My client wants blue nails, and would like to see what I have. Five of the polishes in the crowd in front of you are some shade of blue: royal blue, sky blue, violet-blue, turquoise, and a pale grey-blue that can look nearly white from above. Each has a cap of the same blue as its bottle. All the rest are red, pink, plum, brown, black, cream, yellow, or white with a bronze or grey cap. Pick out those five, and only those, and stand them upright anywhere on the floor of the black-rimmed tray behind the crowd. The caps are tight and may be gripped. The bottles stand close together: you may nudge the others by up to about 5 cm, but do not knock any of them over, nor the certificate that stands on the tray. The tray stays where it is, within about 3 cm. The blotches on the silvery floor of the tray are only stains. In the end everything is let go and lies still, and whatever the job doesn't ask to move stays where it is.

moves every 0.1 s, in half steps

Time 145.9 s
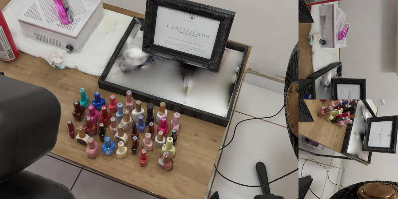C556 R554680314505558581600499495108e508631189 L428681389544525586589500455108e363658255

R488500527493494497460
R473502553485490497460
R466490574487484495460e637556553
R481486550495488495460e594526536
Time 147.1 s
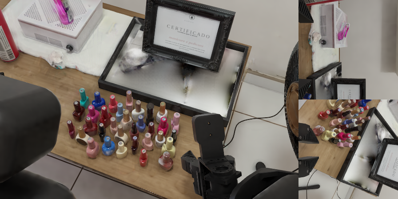C556 R533683336496578563599494514028e550656231 L428681389544525586589500455108e363658255

R459502526489488498500e603420548
R440510518483488496500
R435514519478486495500
R462508513487490495500
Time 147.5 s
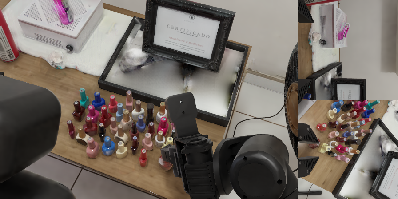C556 R522683341492584554597495522028e569641245 L428681389544525586589500455108e363658255

R463504517490490494500
R443504519487488497500
R428504525485486497500
R455500518491492498500
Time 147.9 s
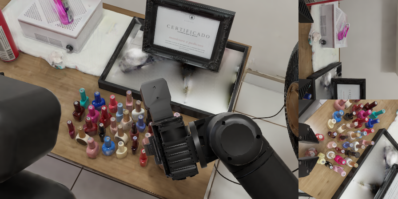C556 R511685344491589545595494530028e570640265 L428681389544525586589500455108e363658255

R453500517491490498500e498484574
R443504519485490497500e489480595
R432504524483486496500
R457502518491490496500
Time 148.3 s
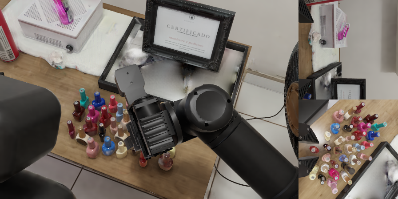C556 R500686347490593535593496537028e567639282 L428681389544525586589500455108e363658255

R455502517491492498500
R442506517487490497500e476468583
R433504519485488497500e472458593
R465500516490492494500
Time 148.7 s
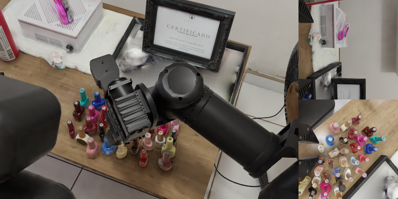C556 R490686350490596526590498544028e562634296 L428681389544525586589500455108e363658255

R468502513493494495500
R466504512491494498500
R465502510491492498500e484458547
R476502510495494497500e493450541
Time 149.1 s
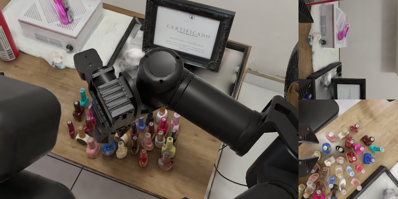C556 R483687351490598519588500548028e557630305 L428681389544525586589500455108e363658255

R487498513499496496500
R487500507498498498500
R486502503496498499500e495466522
R488502503e497458523
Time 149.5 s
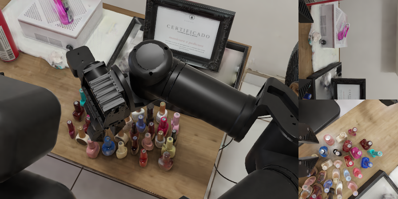C556 R480688352490598517587501550028e556625310 L428681389544525586589500455108e363658255

R496498509499498496500
R491500506
R489502505498498498500
R492502502e497466515
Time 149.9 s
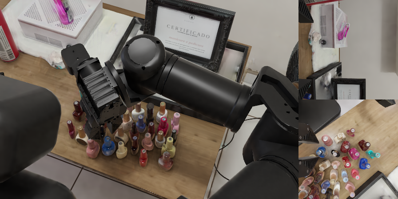C556 R478688353491598515586501550028e554621312 L428681389544525586589500455108e363658255

Re502468510
R507496505
R504500501
hold
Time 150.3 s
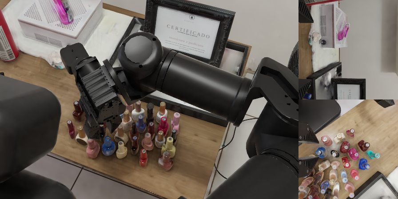C556 R478688354491598515586500551028e554618314 L428681389544525586589500455108e363658255

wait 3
R503510503500490500500
R505518505500480500500
R506522509498476500500
R504522507498476500500
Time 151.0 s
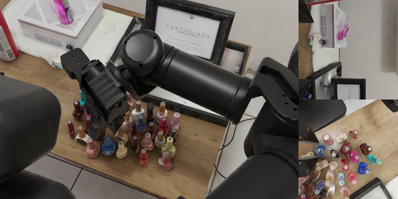C556 R479691355489598514578500563028e553619314 L428681389544525586589500455108e363658255

R501528506500488500500
R496532501
R495532495
R497526497
